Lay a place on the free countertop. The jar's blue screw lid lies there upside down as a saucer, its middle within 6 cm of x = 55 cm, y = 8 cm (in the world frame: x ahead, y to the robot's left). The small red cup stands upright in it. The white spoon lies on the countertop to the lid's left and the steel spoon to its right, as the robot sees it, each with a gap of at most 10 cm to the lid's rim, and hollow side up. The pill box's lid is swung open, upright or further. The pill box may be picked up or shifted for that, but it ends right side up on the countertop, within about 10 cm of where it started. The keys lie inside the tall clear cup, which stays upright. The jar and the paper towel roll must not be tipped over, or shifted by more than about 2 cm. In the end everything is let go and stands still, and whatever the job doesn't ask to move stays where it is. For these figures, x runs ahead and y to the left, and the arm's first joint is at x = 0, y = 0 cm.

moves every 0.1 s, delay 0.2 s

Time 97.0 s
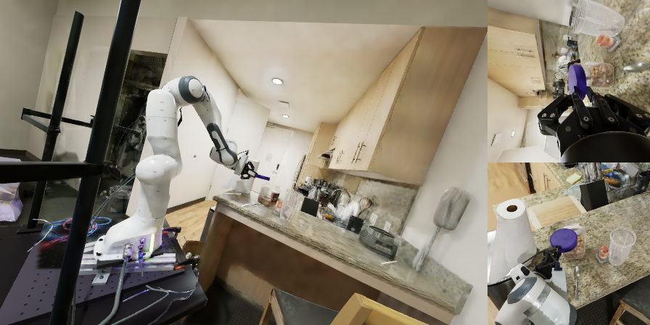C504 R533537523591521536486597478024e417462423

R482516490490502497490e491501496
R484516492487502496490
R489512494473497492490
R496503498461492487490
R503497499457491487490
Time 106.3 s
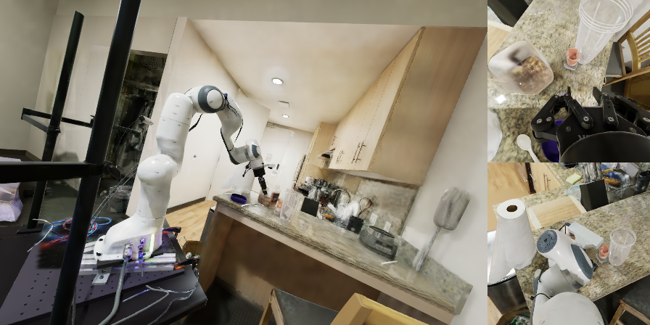C504 R556557500553584494497495400054e444463422

R531500507505517505500
R528501508505518505500
R526501507504518505500
R515500506502510503500
R512500505502510502500
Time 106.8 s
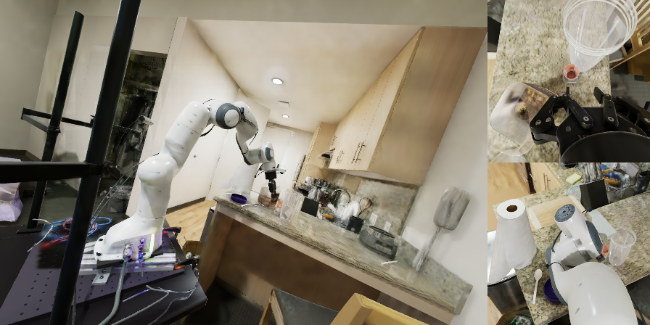C504 R572559502542590486465502407059e464470426

R512499503502513502500
R514500505502511503500
R512502506502510503500
R507500503502511502500
R506499504501510502500
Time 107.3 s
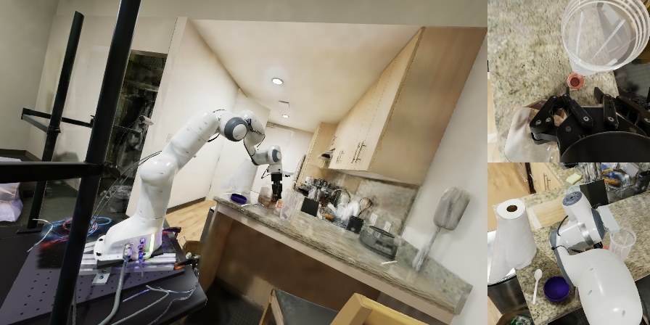C504 R579561503534592481446502416059e474478431

R507499504501507502500
R506501503501508503500
R505501503501511503500
R505501504501512503500
R504500504501508501500
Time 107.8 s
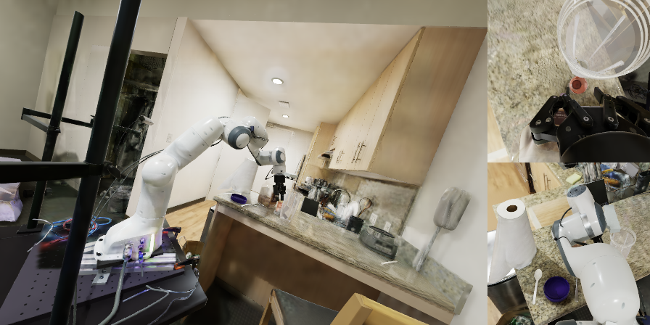C504 R582563504526593476432500427059e480485435

R502497502
R499496501
R499496501
R499497501
R500498501
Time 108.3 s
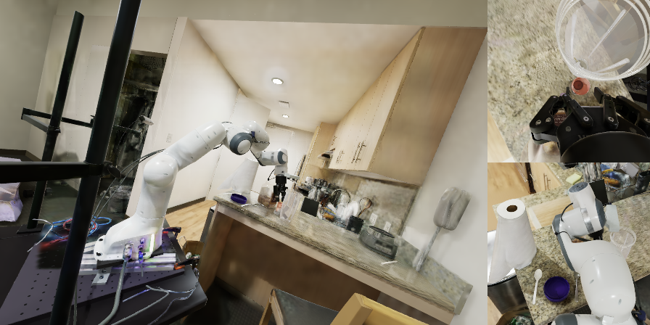C504 R583564505523594474426499433059e483489438

hold
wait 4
R502506497
R504513495
R505517494
R505515496
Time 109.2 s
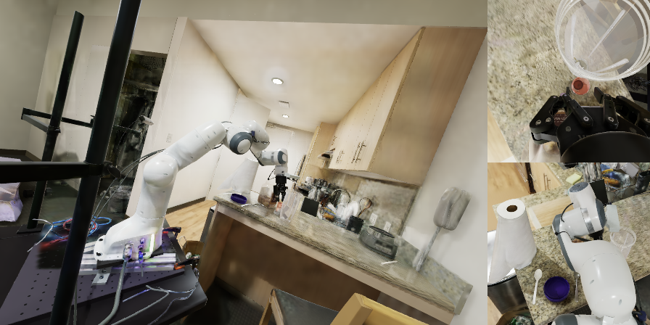C504 R584565504523594474426500433059e483489438

R503508499
R503507499
R503508498
R503507498
R502503499500500500460
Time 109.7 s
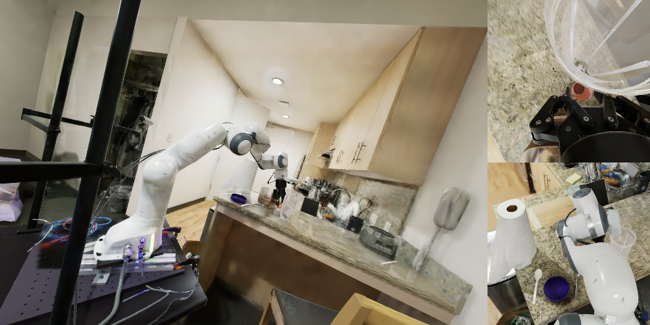C504 R585570503522594475425500433059e484490437

R501499500500500500460
R501499500499500500460
R500500500499500500460
R501500501500500500460
R501500501500500500460
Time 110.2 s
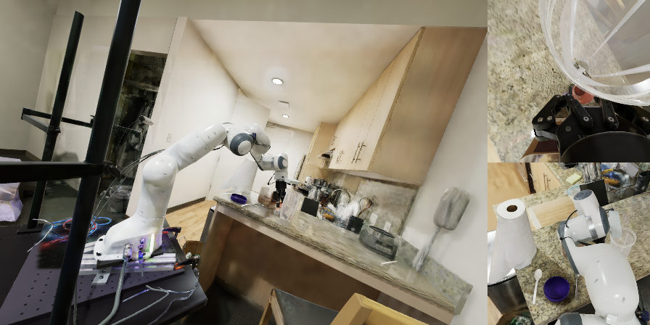C504 R585572502522594475425500433048e484490437

hold
hold
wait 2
R500493500
R500486500
R500489500
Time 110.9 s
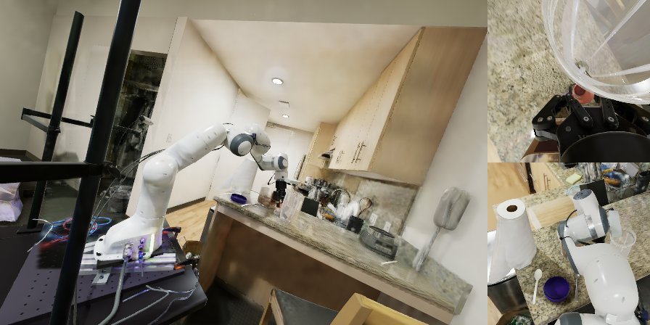C504 R586571502522594474425500433048e484490437

R499496499
R499502500
hold
hold
hold
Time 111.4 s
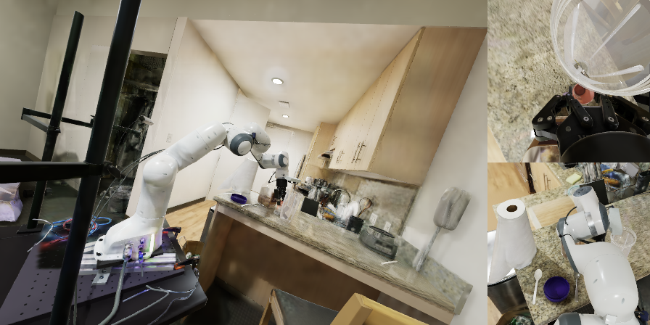C504 R586568502522594474425499433048e484490437

R489498499502508501490
R479495498503516501490
R469493498502518501490
R465494501501517501490
R475498502501511501490
R476498502501509500490
R471498502501512500490
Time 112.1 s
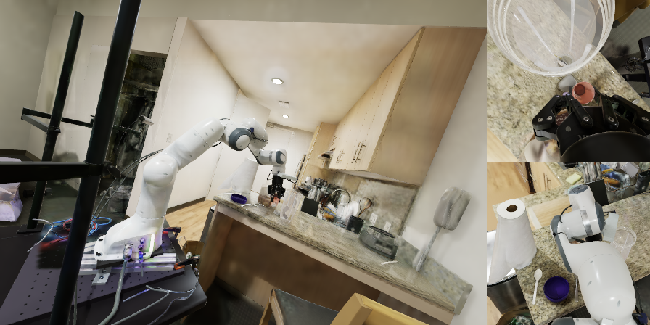C504 R574566502514595473411500455048e480485437

R466497504500512501490
R466496505500512501490
R467498505501513501490
R464500505500512500490
R463498506500512500490
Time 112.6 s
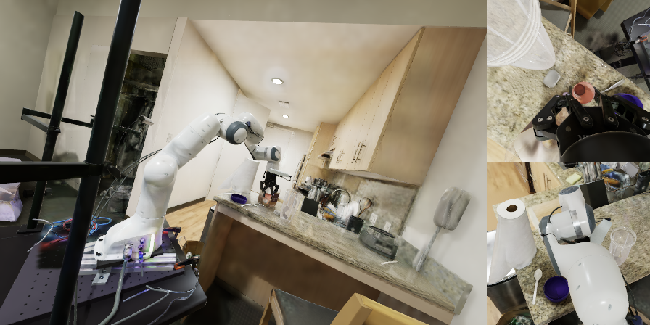C504 R559565504507596472403500475048e474480436

R463499506500513501490
R465500505500513501490
R465501505499513500490
R463501507499513500490
R468501506499512501490
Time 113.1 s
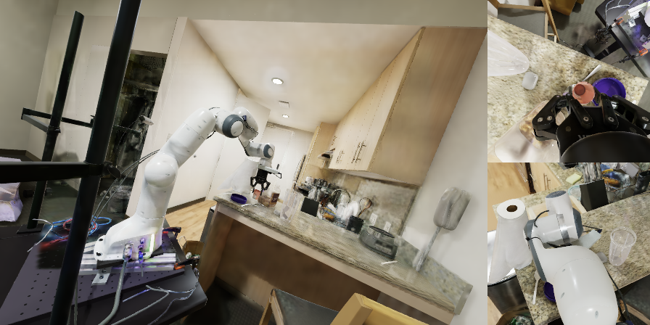C504 R540564508500596471400499499048e467475435

R469502505499514501490
R468504506498516500490
R476503504499511500490
R480504504498512500490
R483506502498516501490
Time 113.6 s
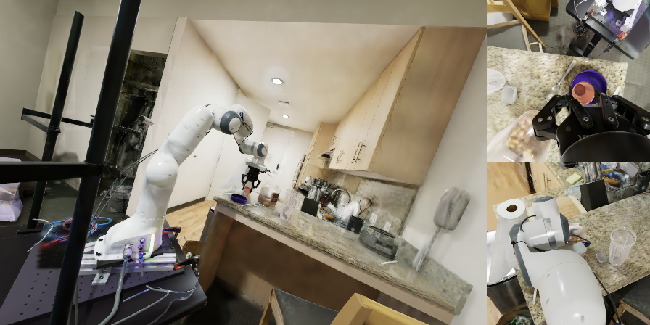C504 R523566511492595470403499524048e463473436

R486507503498510501490
R493508502498508500490
R496510500498510500490
R497509500499507501490
R499508501
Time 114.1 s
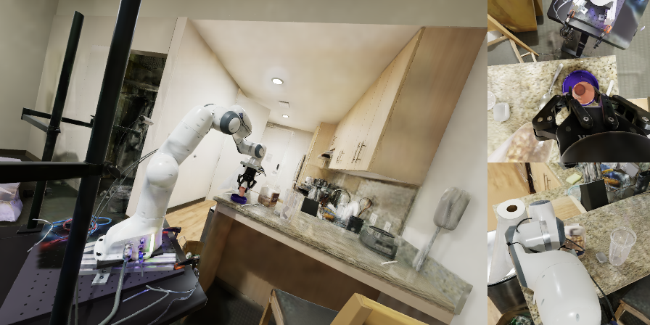C504 R517569512485594470410500544048e462473437

R500506501
R499509500
R500509500
R500507500
R500507500
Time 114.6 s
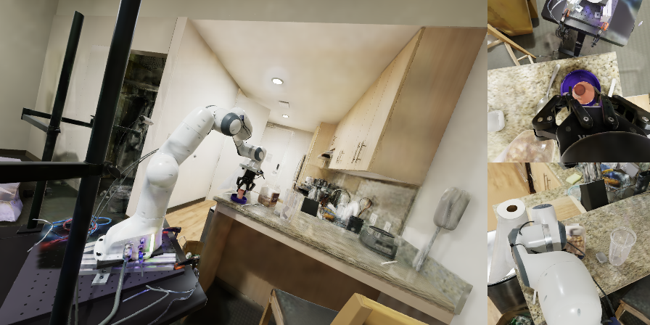C504 R516573512483594470412499547048e464474438

R500508500
R501505500500500499515
R501502500500500499515
R500499500499500500515
R500500500499500500509
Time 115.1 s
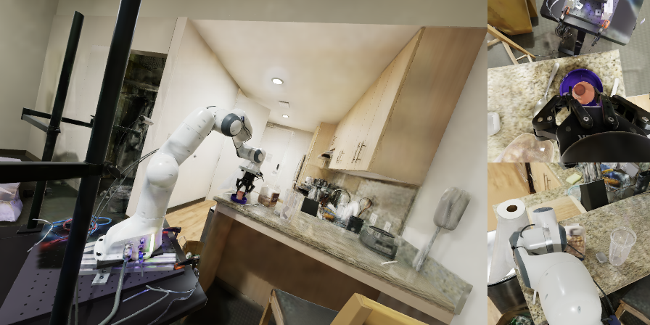C504 R516576512483594470412499547050e464475438

hold
hold
hold
hold
hold
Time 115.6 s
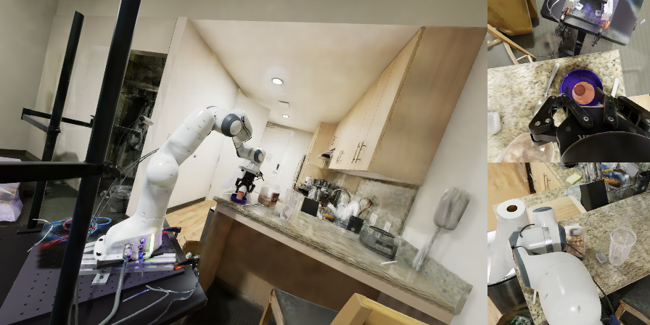C504 R516576512483594470412500547063e464475438

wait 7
R501487501
R501474502
R502474500501506495500
R501485497501512491500
R503495492502515489500
R507493490502516489500
R512490485502516488500
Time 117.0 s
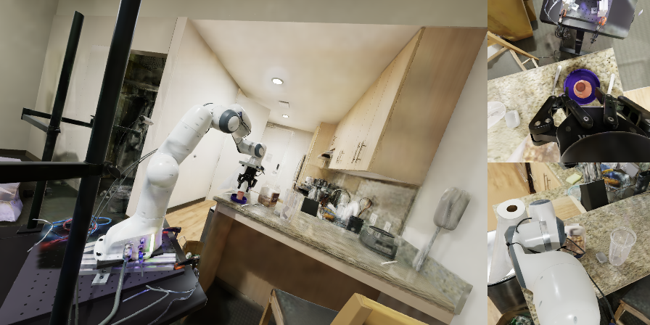C504 R518567512488595472419507558063e460472436

R513491483502516489500
R518493479503516489500
R521492476504516489500
R523492474504515490500
R522492475504514491500
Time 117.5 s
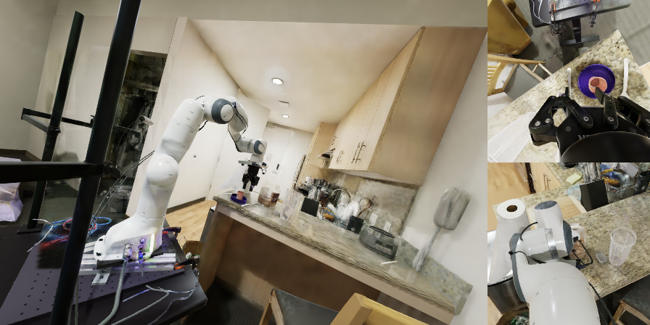C504 R526562504500597478443519580063e452467430

R515496483503509494500
R517497483503509494500
R521496481504512493500
R522496480504510493500
R522498482504510494500
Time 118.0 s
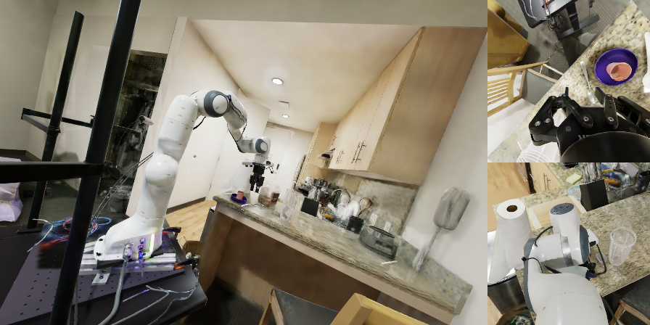C504 R537559494509598483465520592063e447464424

R524500485505512493500
R524499485504510494500
R525502488504510494505
R527503494505513493505
R525504494504510494500
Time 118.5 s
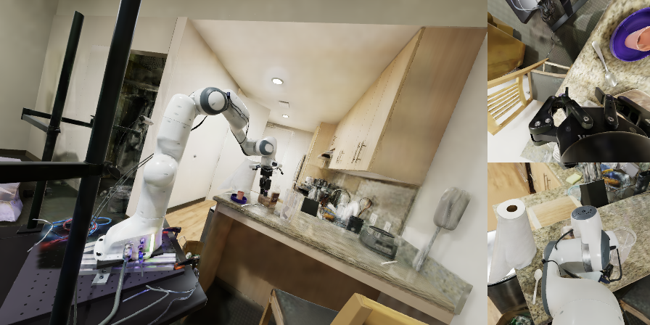C504 R550558485517598488487515598063e447463422

R525509501505509495500
R526510509506512494500
R525511508505510495500
R523514512504508496500
R520513519505508495500
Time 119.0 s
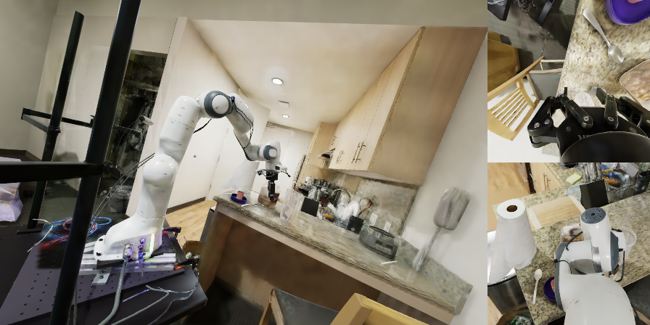C504 R563561485525596492509506599068e453465423

R522517523505509495500
R516513515503506497500
R514511514502505498500
R512510516503505497500
R513514518503505497500
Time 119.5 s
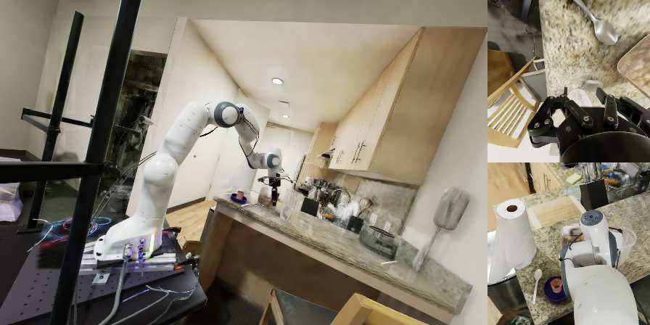C504 R573569494531595495522498597068e463470427

R512513514503504498500
R509506509502503498500
R504502505
R504504504501501499500
R505504504
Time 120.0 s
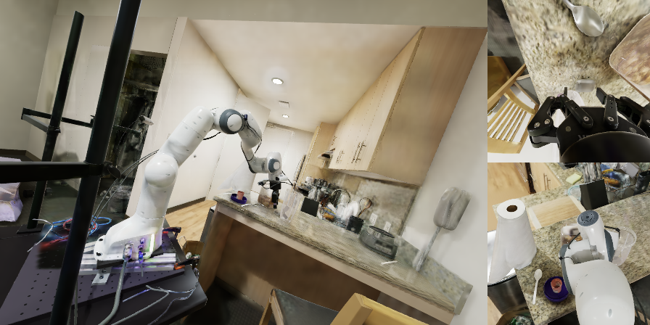C504 R578574501534594497529493595068e469475431

R506506505501502499500
R505505504
R504504504501501499500
R505504504501502499500
R504504503
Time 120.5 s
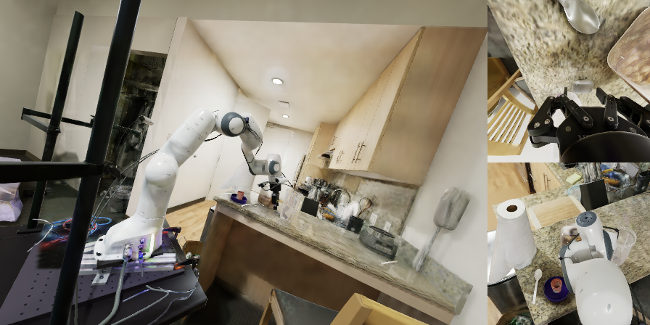C504 R580576503535594497531491595068e471476432

R503502502
hold
hold
hold
hold
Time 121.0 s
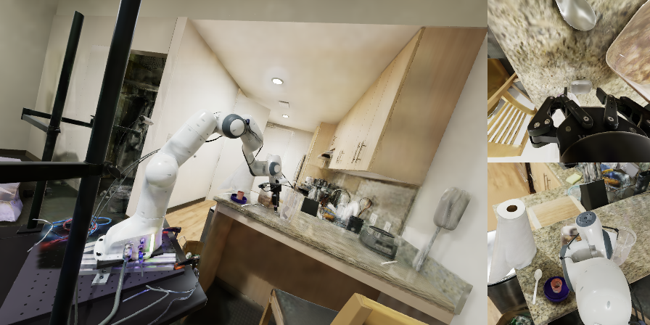C504 R581577504535593497533490594068e472478434

R503507501501501500500
R506514502
R507513503
R506510502
R504506500
R503508500
R503505501500501500460
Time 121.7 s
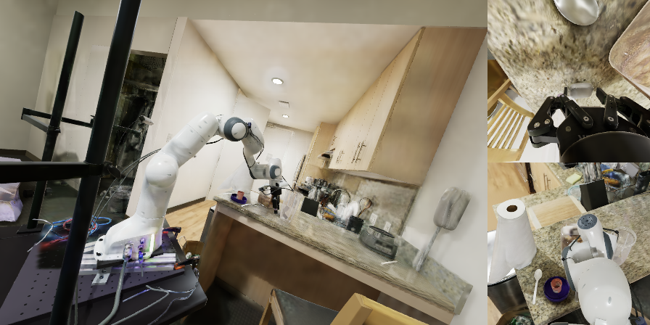C504 R583582505535594498533490594068e475480435

R502500501500501500460
R501498500500500500460
R500500500500500500460
R500500500500500500460
R500500500500500500460
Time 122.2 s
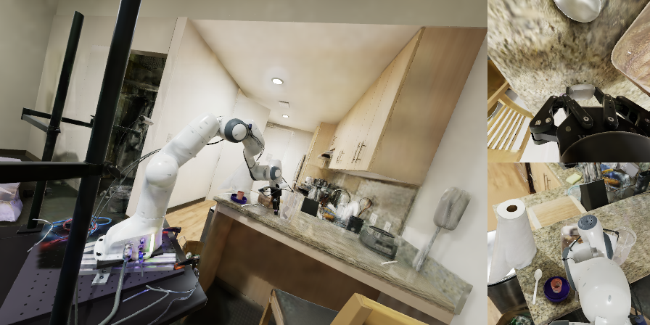C504 R584584505535594497534490594060e476481435

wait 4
R499492500
R497484500
R497487500
R497496500
R499504500
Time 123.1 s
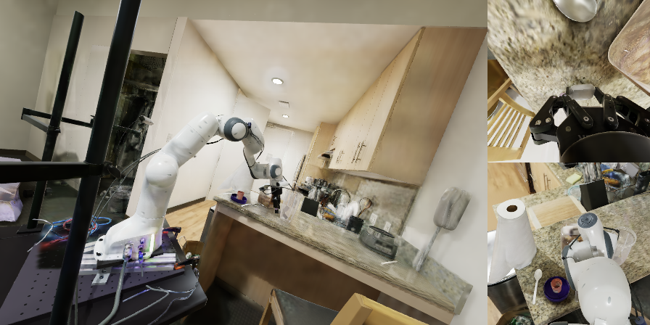C504 R584580505536593497534490593060e475480435

hold
hold
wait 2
R493499498500492502490
R486497496499484504490
R482496491499481504490
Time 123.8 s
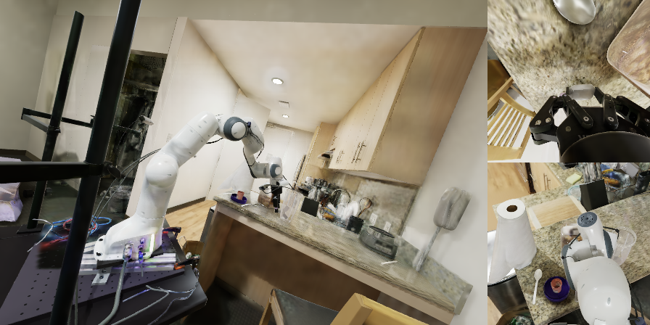C504 R583580505535594498532491594060e474479434

R482497490499481503490
R481499490500481503490
R481499489500482503490
R481498487500482503490
R480499487500481503490
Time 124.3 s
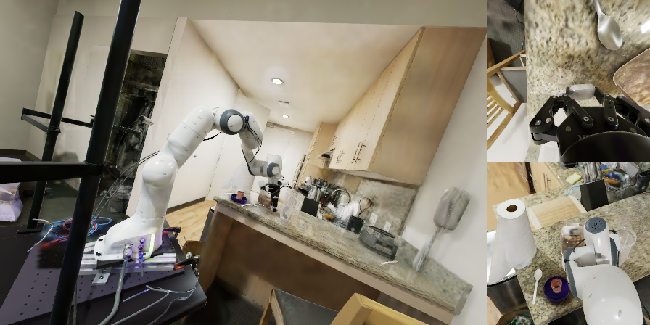C504 R575579500529596506498494600060e469474427

R481499485501481502490
R481499484502481502490
R481500485502481502490
R482500485501481501490
R483500486502481500490
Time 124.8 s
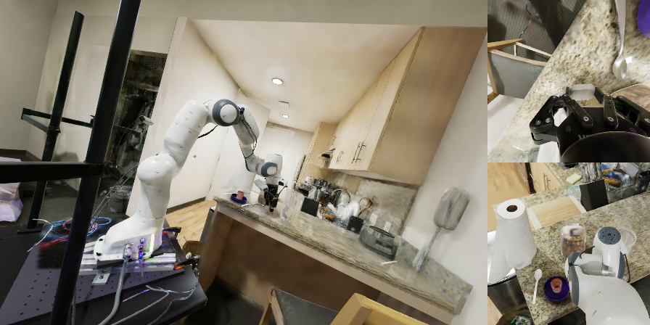C504 R565578493521597515464493593060e462469421

R483500486502481500490
R485501486503481500490
R486502487503481500490
R487502489503481500490
R489502490503481500490
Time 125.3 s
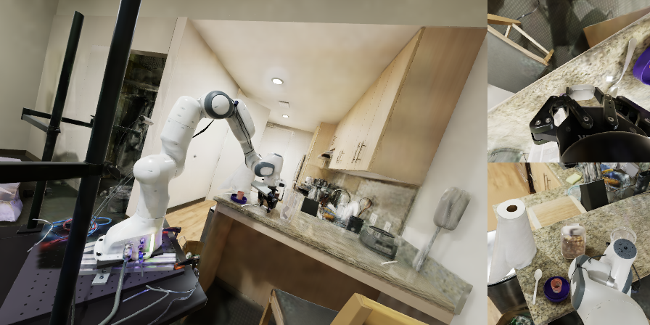C504 R557578485514596524433491574060e455465418

R491502493503481499490
R493504493504482499490
R495505496504482498490
R496505497504482498490
R499508499503490499490
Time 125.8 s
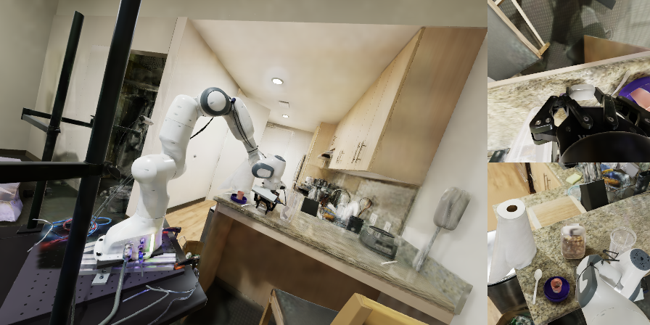C504 R552580480505594532412489546060e453464416

R500510501
R501507502
R500502502500501500515
R501500500499500500515
R500500500499500500515
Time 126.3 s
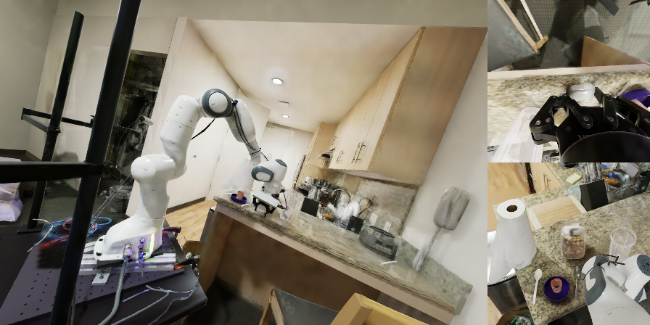C504 R552584480502593536407489534060e455465415

R500500500500500500509
hold
hold
hold
hold
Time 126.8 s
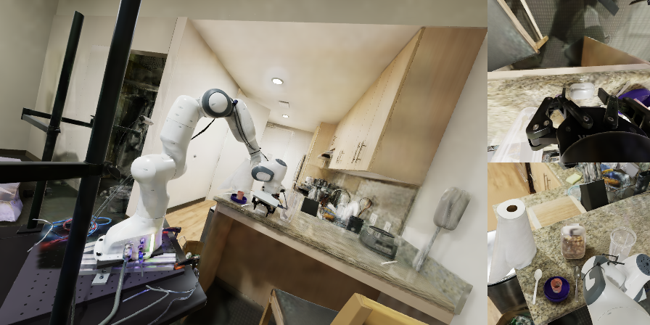C504 R552583480502593536407489534074e455465416

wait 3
R500498500492500502500
R500497499485499504500
R501494500481499505500
R503496499482500505500
R503497497482500505500
R502496500482499504500
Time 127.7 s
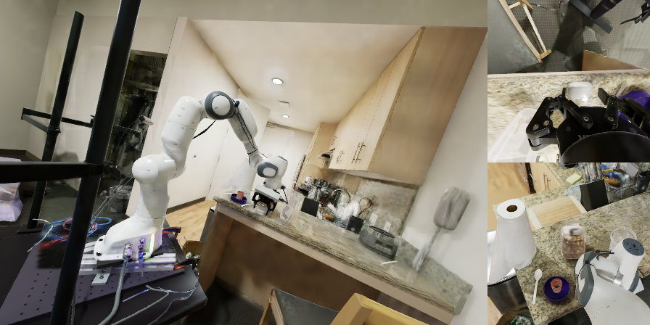C504 R551582479497599516407491535074e458466417

R502495499483499504500
R503495499483500504500
R503497499482500505500
R503497499482499505500
R503497500482499504500
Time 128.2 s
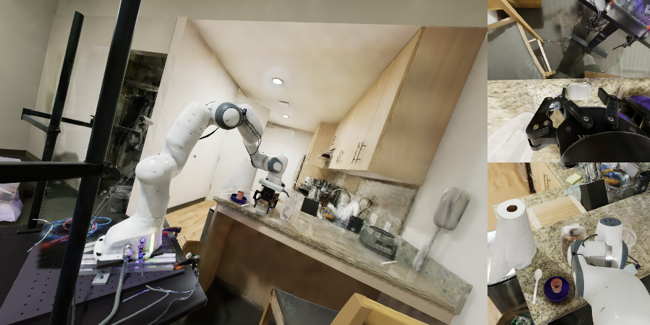C504 R551580478489598485407495536074e467472422

R503497499482500504500
R503498500482500504500
R503500500483499505500
R503499500490500502500
R503498501
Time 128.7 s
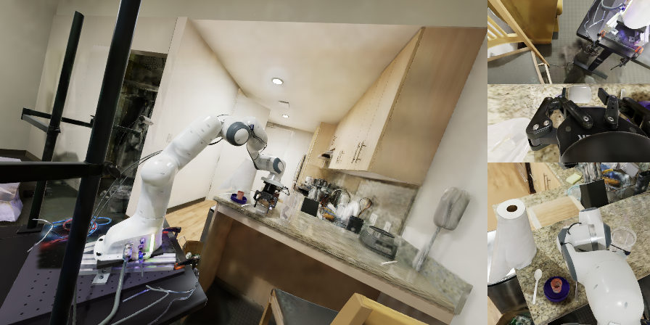C504 R550579477482587453406499535074e479482432

R502497499
hold
R500502500
hold
hold
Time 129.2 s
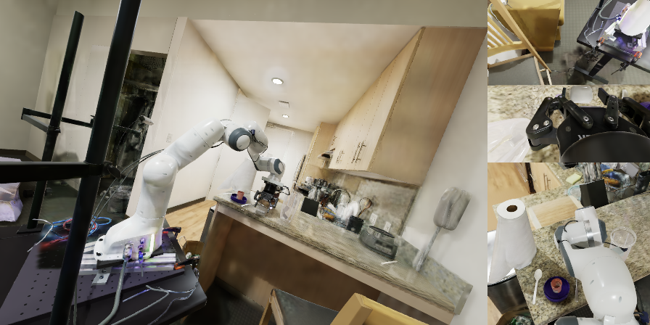C504 R551579478481583448406500535074e481486436

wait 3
R499503500500500500495
R498506500500500500495
R498508499
R499505499
hold
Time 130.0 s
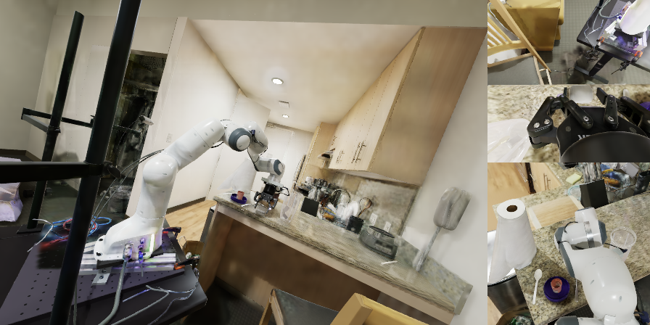C504 R551581478481584449406500535069e481486436

R500499500500499500474
R500499500500499500474
R500499499500500500476
R500499499500500500485
R500500499500500500485
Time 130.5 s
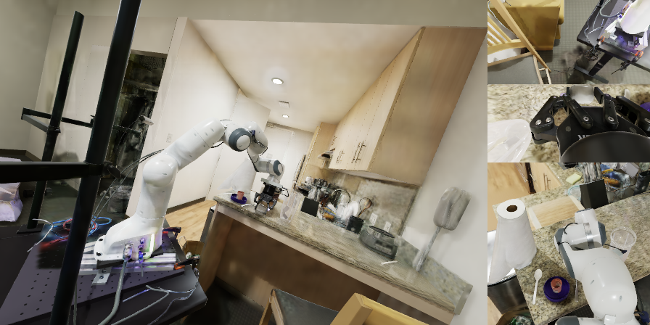C504 R551581478481584449406500535058e481486435

R500500500500500500485
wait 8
R497493493503500499490
R494486485506500498490
R490488472507500498490
R487497467506500498490
R488514471507499498490
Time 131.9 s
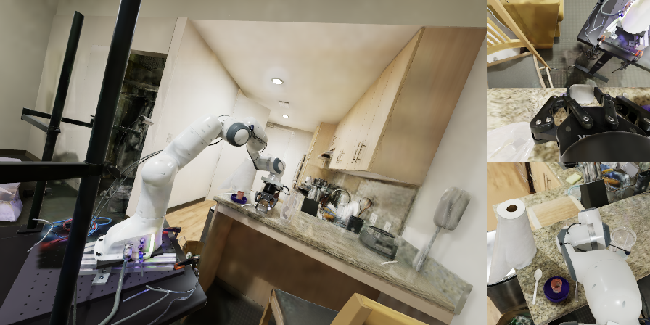C504 R550578473482587453406500535058e477481431

R489520476507499497490
R493513486504500498490
R496514496
R500515503
R500515502
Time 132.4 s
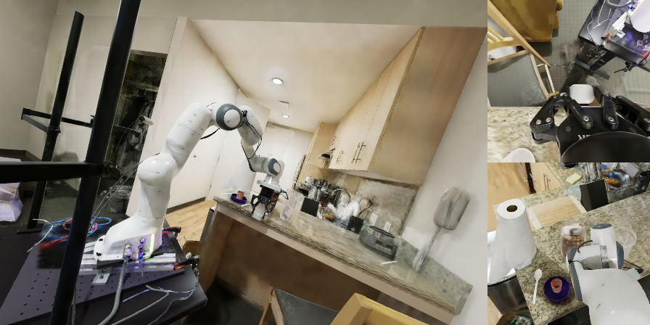C504 R545583461486591461406500535058e467471423

R501513499
R501510500
R500512500
R501510502
R502506503
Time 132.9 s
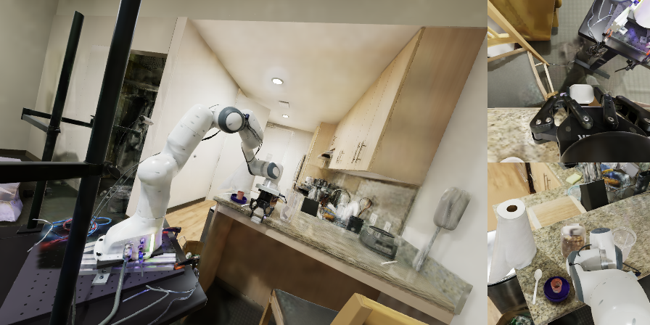C504 R545589462485591462406499535058e470473423

R503502505
R503501506
R503500506
R503500505
R502501503
